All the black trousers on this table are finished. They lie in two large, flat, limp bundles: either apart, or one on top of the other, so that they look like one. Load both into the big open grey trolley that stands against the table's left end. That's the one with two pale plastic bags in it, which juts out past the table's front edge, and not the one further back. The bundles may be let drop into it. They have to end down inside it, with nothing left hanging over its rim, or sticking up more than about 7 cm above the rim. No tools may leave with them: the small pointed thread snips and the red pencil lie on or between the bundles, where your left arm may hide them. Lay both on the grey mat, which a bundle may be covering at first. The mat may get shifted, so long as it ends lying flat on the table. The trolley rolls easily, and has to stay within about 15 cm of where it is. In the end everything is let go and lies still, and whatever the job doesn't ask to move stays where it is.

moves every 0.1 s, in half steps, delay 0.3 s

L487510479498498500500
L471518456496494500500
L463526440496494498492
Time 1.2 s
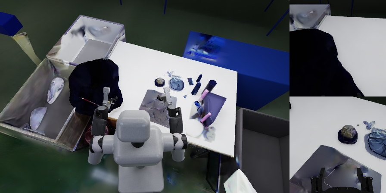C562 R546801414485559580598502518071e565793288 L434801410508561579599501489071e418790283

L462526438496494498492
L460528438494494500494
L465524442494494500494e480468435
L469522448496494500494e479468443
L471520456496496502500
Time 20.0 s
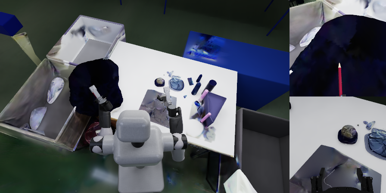C562 R546801414485559580598502518071e565793288 L402806408454568557578501563006e435794299

L578508498496524498495
L548506497498514500495e485500491
L548508495496516500495e481500491
L560506495496520502495
L576508496496524500495
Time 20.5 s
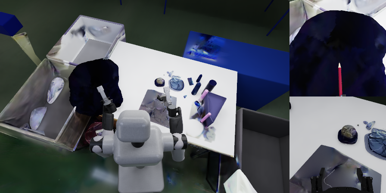C562 R546801414485559580598502518071e565793288 L417807408464570561587501550006e436794296

L548506497498516500495
L546506495498516500495
L562506495496520500495
L578508494496524498495
L548506497498514498495e480498505
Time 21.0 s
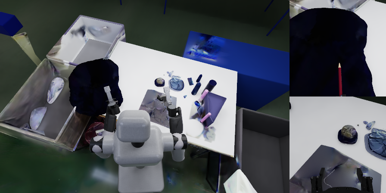C562 R546801414485559580598502518071e565793288 L430808408473571565593502536006e433794294

L546506497498516500495e476498507
L558504499498520502495
L578506496496524500495
L546504497496516500495
L548506499498516498495e483496515
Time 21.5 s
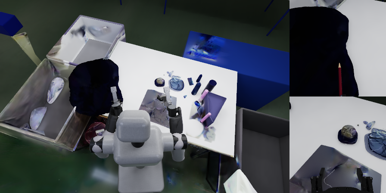C562 R546801414485559580598502518071e565793288 L444809407484573567598502521006e431793295

L562508499498520500495e479496521
L572508496496524502495
L542504498496514500495
L546504499498514500495
L562508499498520500495e486494529
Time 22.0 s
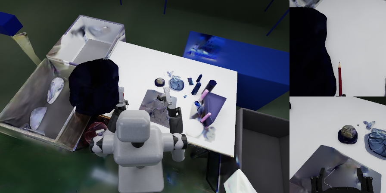C562 R546801414485559580598502518071e565793288 L460810406497575567600502503006e429793298

L578510496496524500495e482492537
L540504500498514502495
L542504500498514500495
L558508497496520500495
L576508496496524500495e492488542
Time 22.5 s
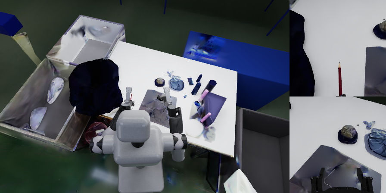C562 R546801414485559580598502518071e565793288 L475811406508576564599501487006e427792304

L546504499498514500495e482488537
L538506502500512502495
L556510499498518502495
L574512496496522500495
L544508500498514500495e486482543
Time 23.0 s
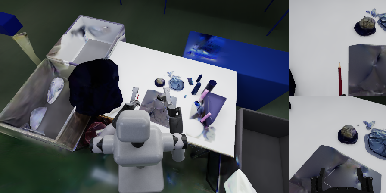C562 R546801414485559580598502518071e565793288 L488812405517577561596500472006e426790311

L534526498498510502495e476478541
L534544502500508504495
L548556497498512502495
L536564496498508502495
L522572499e495492516
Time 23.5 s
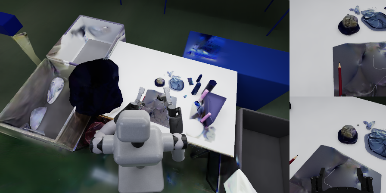C562 R546801414485559580598502518071e565793288 L501816405525578557592499460006e425787320

L514568495e497494510
L504556500
L504550500
L502542498
L500536498
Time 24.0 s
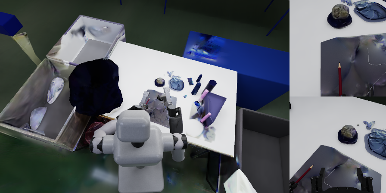C562 R546801414485559580598502518071e565793288 L509831404528579555590499456006e425785323

L500522498500500500519
L498510498500500500519
L498504498498500500515
L498504498
hold
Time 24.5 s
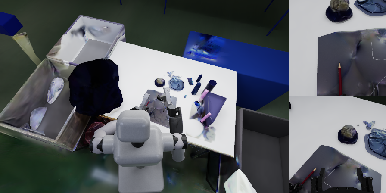C562 R546801414485559580598502518071e565793288 L510838404528579555590500456015e425785323

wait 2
L494474496
L488444493
L477414485506500502500
L467406476510502507500
L458426468517506513510
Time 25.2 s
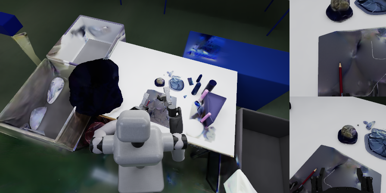C562 R546801414485559580598502518071e565793288 L509835403527580554590500456023e424785323

L450450467521508517510
L460478470513508513507
L460490470515508515508e447482491
L448492469523508521508e437476487
L442492461525512525512
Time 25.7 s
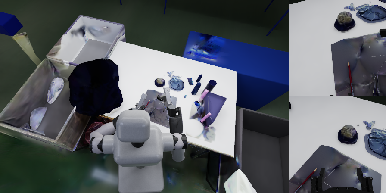C562 R546801414485559580598502518071e565793288 L499818398521575563588514454032e416784319

L444494459525512525508
L442498459524510527512
L440502457522508527508
L438504457520508529511
L438508457516508531507
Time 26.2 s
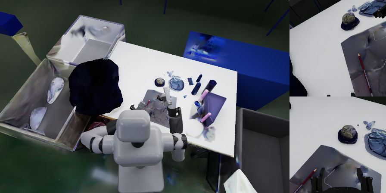C562 R546801414485559580598502518071e565793288 L485815391513562577578541454047e402779314

L436510460514504531505e466484458
L436514462514502533500e471488452
L436522460510500534500
L434524462508500536500
L434524464508498536500
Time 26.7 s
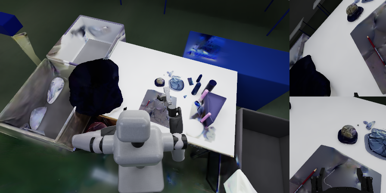C562 R546801414485559580598502518071e565793288 L469814383502549587561569460059e391773308

L434526466508498536500e491500448
L436526466506496538500e495502440
L436530466504494534500
L461518478503498520500
L467514482501498518500
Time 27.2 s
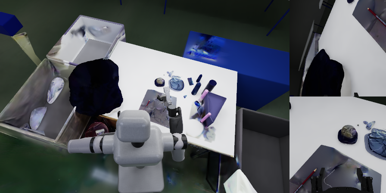C562 R546801414485559580598502518071e565793288 L453818375487537592537588469060e387771299

L467510482503498520500e502502460
L467512482503498518500e503502454
L469518482501496514500
L481512489501498510500
L485506491500500508500
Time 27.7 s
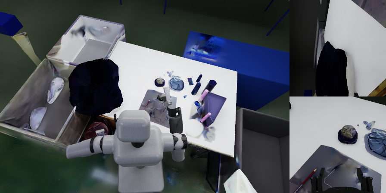C562 R546801414485559580598502518071e565793288 L443820371479529593519595474060e387771291

L486504493500500508500e504500470
L483506491500498508500e506502464
L481512487498496508500
L485508489500498508500
L490504493502500506500
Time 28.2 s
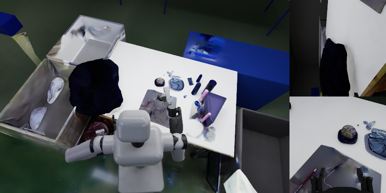C562 R546801414485559580598502518071e565793288 L439822369476526593511597476060e387771285

L494504496e505500480
Le505502482
L498506494
L500504496
hold
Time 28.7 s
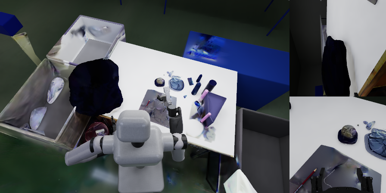C562 R546801414485559580598502518071e565793288 L436823368474523594507597478060e388771281

hold
hold
hold
hold
L495504512500510500500
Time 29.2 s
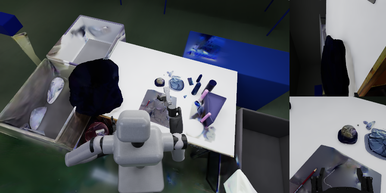C562 R546801414485559580598502518071e565793288 L436823367473524593507597477060e388770281

L491508527500520500500
L482508539504530504500
L480510543504534502500
L476514545504534504500
L477510547504534504500
L476510543504530504500
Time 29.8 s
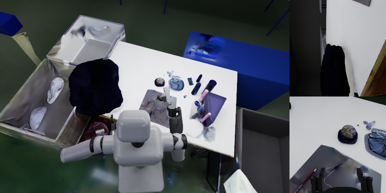C562 R546801414485559580598502518071e565793288 L435826372489524597505597477060e382764286

L474506543504526504500
L478504539502518502500
L478500539502512502500
L474498542504508504495
L465496546504506506495
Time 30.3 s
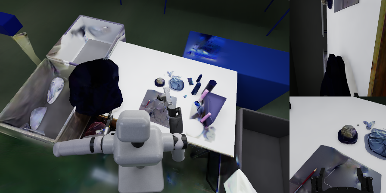C562 R546801414485559580598502518071e565793288 L432829382516521596498598479060e376755293

L463494548504504504494
L461492550506504504500e500498504
L464490538506500506460e500500500
L471490524504496506460
L479490515504496504460
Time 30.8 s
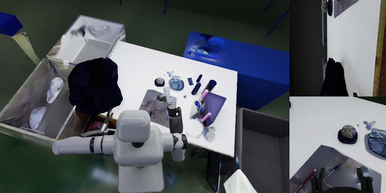C562 R546801414485559580598502518071e565793288 L430830389527521594498598479055e375754295

L489490511504496502477
L490492509504498502485
L490490509504498502485
L490492509502498502485
L493462510500498498490
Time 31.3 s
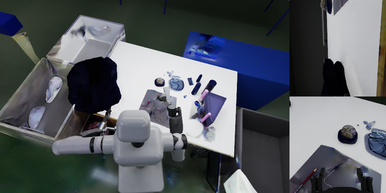C562 R546801414485559580598502518071e565793288 L427830392527520594496598480016e375753295

L497432512500498492490
L499396518501500488490
L503374522499502486490
L507362526501502486490
L511360525501502486490
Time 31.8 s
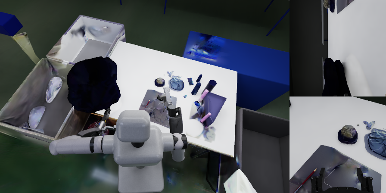C562 R546801414485559580598502518071e565793288 L426824392526522594499597477016e373747294

L511370523497502484490
L515372523497502482490
L517376523495502480489
L523374523495504478489
L524368529495502480489
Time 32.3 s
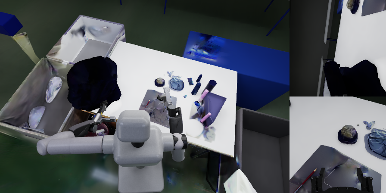C562 R546801414485559580598502518071e565793288 L424794398526523594512595473012e368727291

L500500500500500500490
L500500500500500500490
L500514494488498493490
L508472506502502498495
L508502496
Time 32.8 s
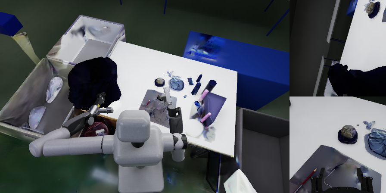C562 R546801414485559580598502518071e565793288 L423776403527525593523592469008e368714287

L508504496
L508504496
L508504496
L506504496
L502504498
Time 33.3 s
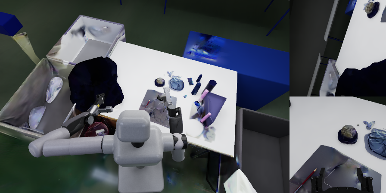C562 R546801414485559580598502518071e565793288 L423775404526526593525591467000e368713287

hold
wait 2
L493520480502496504514
L486538461505492510510
L485558445503490512522
L485558443505490512514
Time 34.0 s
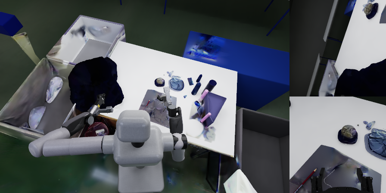C562 R546801414485559580598502518071e565793288 L423775403526526593524592468001e368714287

L485558445505490510509
L485560445503490510517
L481560445503490512516
L481560445505490512510
L483562447505490512517
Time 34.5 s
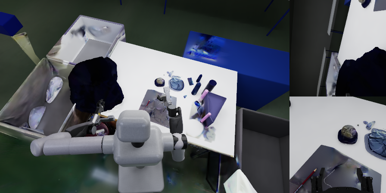C562 R546801414485559580598502518071e565793288 L420786391516521596517596476026e368717289

L483564449505488510516
L483562449505488510510
L485566451504486508511
L485568455504486508510
L487568455504486508506
